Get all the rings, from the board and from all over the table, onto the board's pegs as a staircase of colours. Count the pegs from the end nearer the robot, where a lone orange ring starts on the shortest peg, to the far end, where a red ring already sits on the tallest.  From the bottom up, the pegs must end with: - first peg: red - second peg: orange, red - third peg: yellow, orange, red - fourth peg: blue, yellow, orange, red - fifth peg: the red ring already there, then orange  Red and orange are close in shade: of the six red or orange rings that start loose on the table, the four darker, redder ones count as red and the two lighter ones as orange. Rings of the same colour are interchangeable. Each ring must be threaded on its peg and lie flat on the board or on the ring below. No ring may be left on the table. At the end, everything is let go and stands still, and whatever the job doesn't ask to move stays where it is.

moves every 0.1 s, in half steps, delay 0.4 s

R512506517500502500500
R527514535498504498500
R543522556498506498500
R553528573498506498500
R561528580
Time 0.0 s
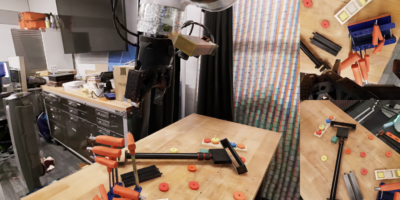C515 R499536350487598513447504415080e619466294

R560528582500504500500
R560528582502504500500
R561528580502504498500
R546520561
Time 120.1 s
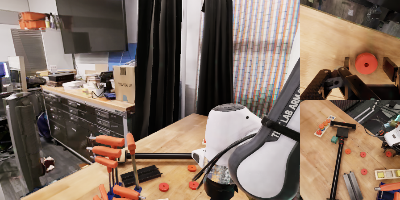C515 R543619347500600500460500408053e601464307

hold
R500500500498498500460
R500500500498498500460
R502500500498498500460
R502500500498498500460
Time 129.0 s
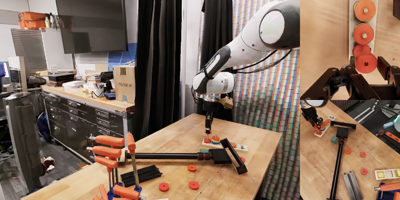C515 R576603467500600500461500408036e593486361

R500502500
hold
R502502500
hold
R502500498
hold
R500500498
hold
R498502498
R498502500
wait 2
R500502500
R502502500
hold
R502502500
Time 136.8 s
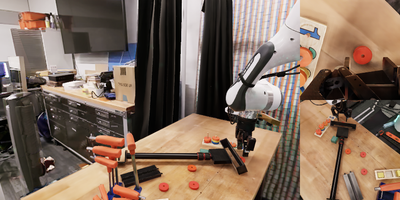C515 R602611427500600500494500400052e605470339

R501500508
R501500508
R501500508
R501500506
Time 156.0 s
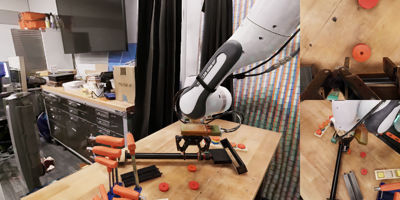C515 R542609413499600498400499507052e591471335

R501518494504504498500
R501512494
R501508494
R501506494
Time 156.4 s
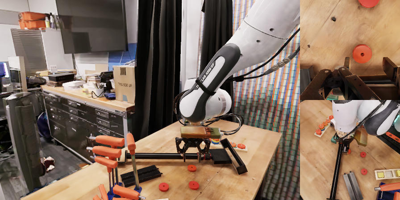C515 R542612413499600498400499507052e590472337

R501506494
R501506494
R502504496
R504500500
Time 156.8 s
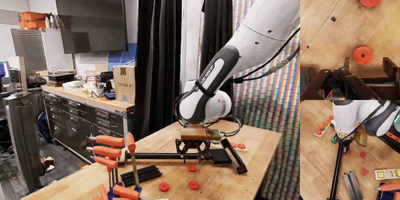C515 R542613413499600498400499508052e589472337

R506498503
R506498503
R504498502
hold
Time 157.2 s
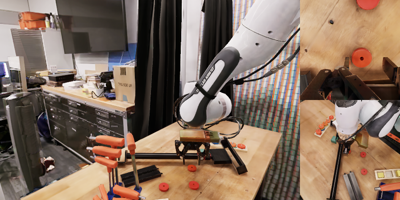C515 R541614412500600499400500509052e589472337

hold
hold
R500506498
R500514498
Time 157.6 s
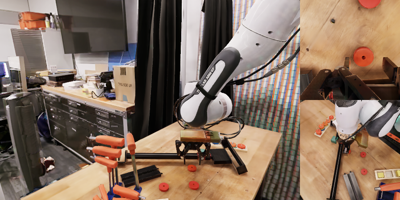C515 R542614413500600500400500509052e589472337

R502518498
R502522498
R502526498
R502528500
R500526500
R500520502
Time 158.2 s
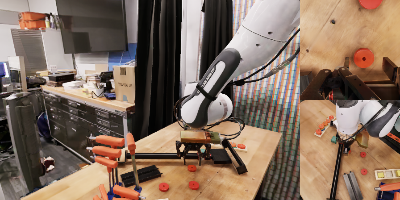C515 R542615412500600500400500509052e589473337

R498514502
R498510502
R498506502
R498506502
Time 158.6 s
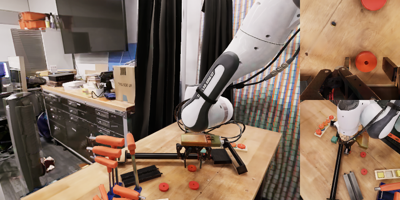C515 R543618412500600500400500509052e588473339

R498506502
R498506502
R498504502
R498504504
R498502504
R498500504
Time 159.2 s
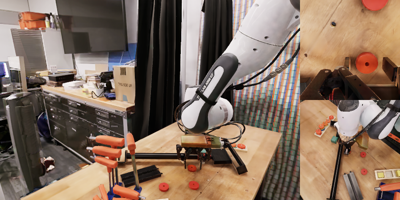C515 R543619412500600500400500509052e587474339

R498498504
R498498504
hold
hold
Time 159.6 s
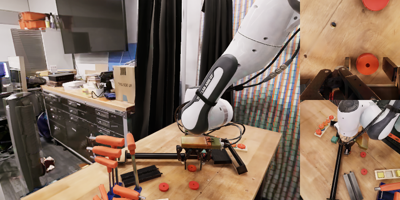C515 R543619412500600500400500509052e587474340

hold
hold
hold
hold
R500500498500500500460
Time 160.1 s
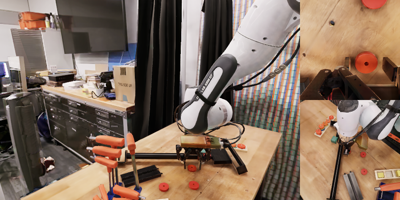C515 R542619412500600500400500509052e587474340

R500500498500500500460
R500500498500500500460
R500500498500500500460
R500500498500500500465
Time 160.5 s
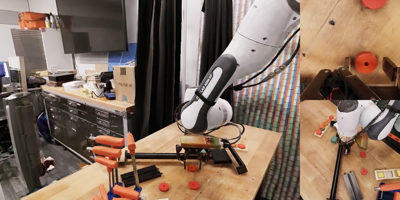C515 R542619412500600500400500509051e587474340

R500500498500500500465
R502500498500500500465
hold
hold
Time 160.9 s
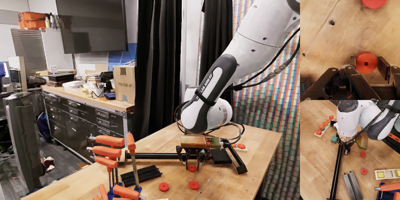C515 R542619412500600500400500509036e587474340

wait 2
R500482498
R500462498
R500442498500498500490
R502422498500496500490
R508406501500486498490
R514398505500478498490
R531400515500470498490
R544406522500466498490
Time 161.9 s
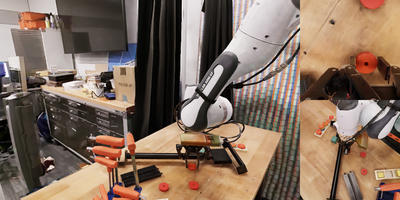C515 R542616412500600500400500509036e588473338

R559422532500462498490
R569436539500460498490
R574452545500456498490
R576462548500454498490
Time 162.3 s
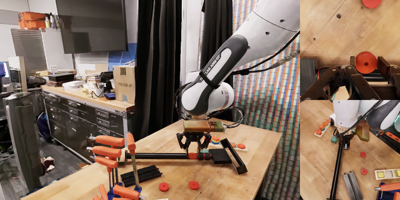C515 R543604414499600500400499498036e594469332

R576472550500452498490
R573478551500452498490
R573484551500450498490
R573488553500450498490
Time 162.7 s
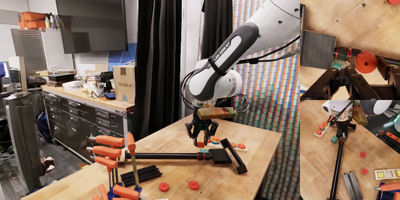C515 R553595420499600500403499477036e598467329

R571494555498450498490
R571498557498450500490
R569498559498448500490
R570500561498448500490
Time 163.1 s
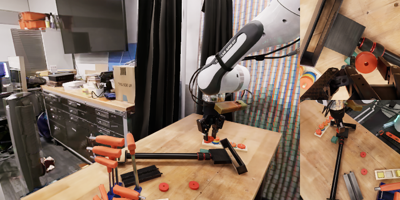C515 R565592427500600501411500453036e601467330

R570500563498450500490
R570500563498450500490
R570504563498452498490
R568508563498452498490
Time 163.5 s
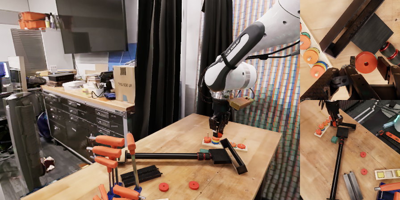C515 R577592434500600501427500432036e602468333

R566516563498454500490
R566524563498456500490
R562536560498460500490
R555544554498464500490
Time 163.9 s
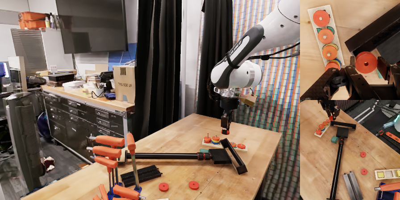C515 R589592442500600500447500415036e603470338

R538538544500474500490
R523540536500478500490
R509536531502482498490
R503534526504484498490
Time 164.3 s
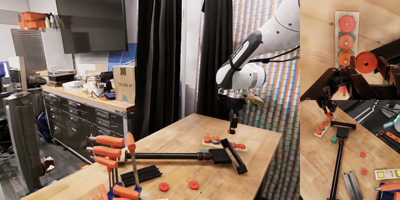C515 R599596449500600500467500406036e603473345

R501532526504488500490
R502526524504490500490
R502516522504494500490
R500514522504496500490
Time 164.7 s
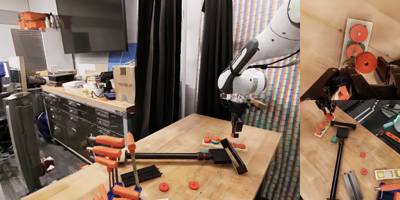C515 R604602451500600498477498403036e603476350

R498512520
R496516520
R498518518
R498516518
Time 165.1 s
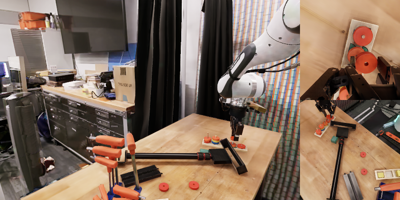C515 R605607452500600497483498401036e603478353

R498510518
R496504518
R496500518
R496498518
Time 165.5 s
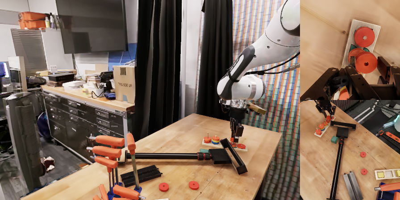C515 R605609453500600497484497401036e603479355

R499498514
R499500510
R499502506
hold
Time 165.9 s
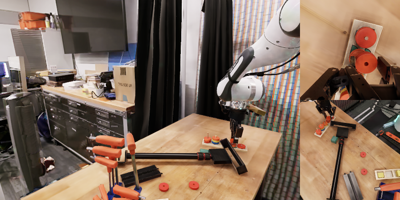C515 R604610453500600498484498401036e603480355

hold
hold
hold
hold
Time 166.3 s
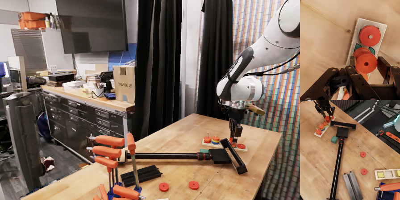C515 R604610455500600499484499401036e603480356

hold
R500502498
hold
R500504498
R500506498
R500506498
R500506498
R500504498
hold
R498502498
R498502500
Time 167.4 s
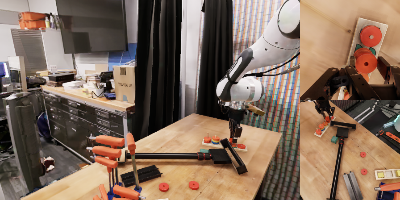C515 R604610455500600499484499401036e603481356

hold
R500502500
R502502500
R502502498
R502500498
R502500498
R500500496
R500502498
R498502498
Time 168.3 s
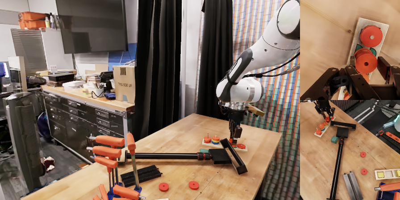C515 R604611455500600499484499401036e603481357

hold
hold
hold
R500502500
hold
R502502498
R500502498
R500502498
R500504500
R500506500
R500504500
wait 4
R500504500
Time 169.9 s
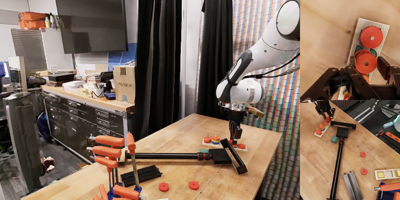C515 R604612455500600499484499401036e602481357

R500508500
R500508500500500500517
R500506500500500500516
R500502500500500500516
R500500500500500500510
R500472500
R500448500
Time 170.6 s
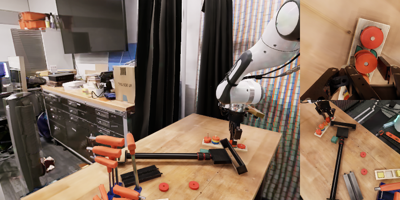C515 R604613455500600499484499401039e602482357

R489408487
R477378472500504500500
R461386448
R447406427496508498500
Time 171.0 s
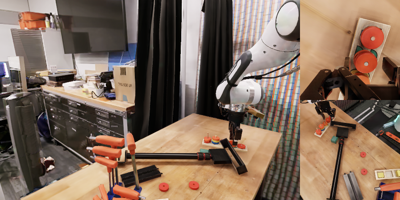C515 R604613455500600499484499401052e602482358

R440434410494508495500
R457460424495508493500
R457474422495508493500
R458482420497510494500
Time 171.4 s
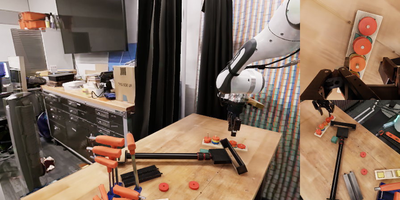C515 R600600454498600502484501401052e603476350

R450484415496510496500
R461484430498508496500
R458484432500510496500
R457484429501510494500
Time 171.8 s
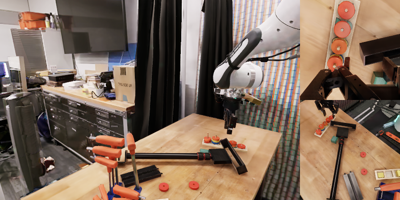C515 R591594445498600501482500402052e603471341

R449488423501512494500
R460488438503510494500
R458488436503510494500
R456488433502510496500
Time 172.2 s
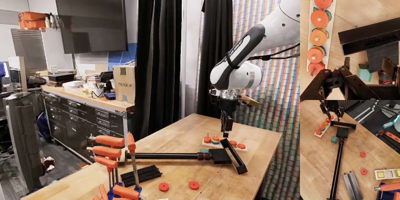C515 R584593437498600499479498402052e603469336

R451488427502510496500
R462488440502510496500
R460488438504510496500
R458490436505510494500
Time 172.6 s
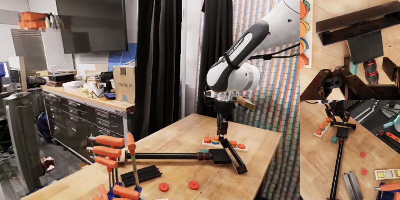C515 R575593427498600498476498403052e603467329

R449490429503510494500
R461490442503510494500
R459490442504510496500
R458490440504510496500
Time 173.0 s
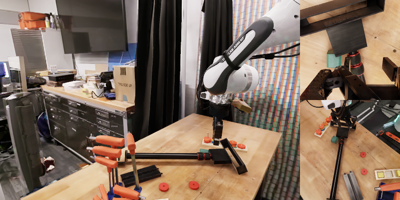C515 R567593418498600498473498404052e603466324

R450492431504510496500
R461492444502510496500
R459498442502510496500
R455504441502510498500
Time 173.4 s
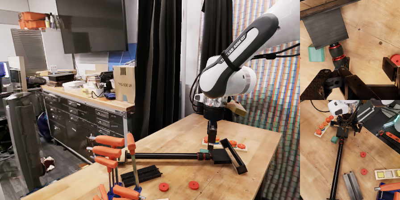C515 R559593409498600498470498405052e603465320

R448510433502510498500
R459506446502510498500
R461522448502510498500
R464536452502510500500
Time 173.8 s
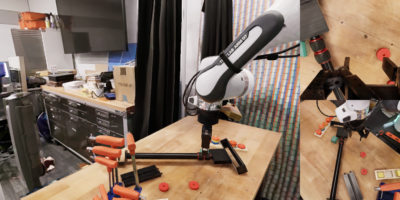C515 R551594401499600498468498405052e603465316

R464548454502510500500
R471542463500510500500
R480546478500508498500
R489544489500508498500
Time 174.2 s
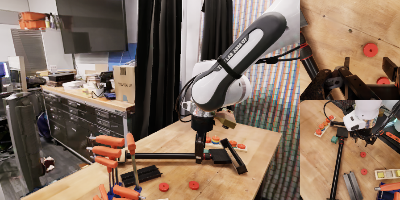C515 R544597393500600499466499406052e602465315

R492544495500508498500
R494542497500506498500
R494536497
R496526500
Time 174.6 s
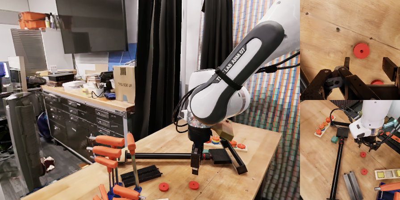C515 R540602388499600500464500407052e600465316

R496520500
R496518500
R496518500
R498520500
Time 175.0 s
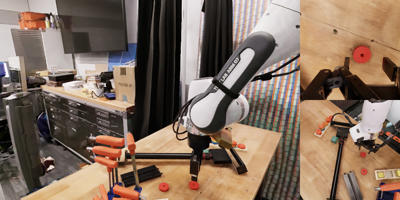C515 R540609387499600499463499407052e597466321

R498516498
R498512498
R498506500
hold
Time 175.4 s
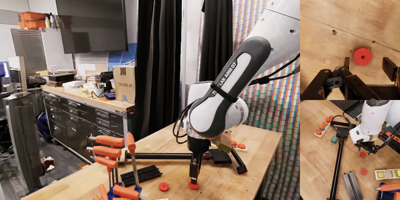C515 R540612387499600499463499407052e595467324

hold
hold
hold
hold
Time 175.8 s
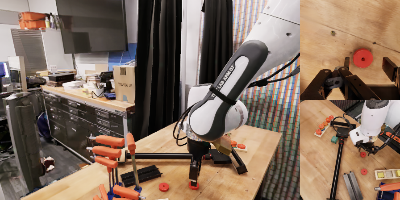C515 R539614387499600499463499407052e594467325

hold
hold
hold
hold
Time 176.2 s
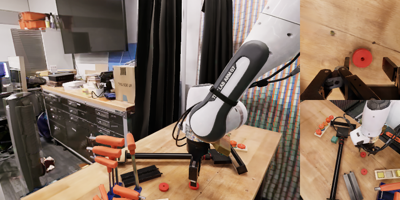C515 R539614387500600500462500408052e594467325

hold
hold
hold
R498508502
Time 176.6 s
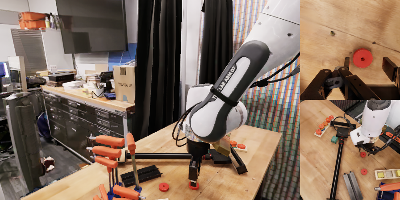C515 R539614387500600500461500408052e594467325

R500516502
R500522502
R500524502
R498522504
R498522504
R498520504
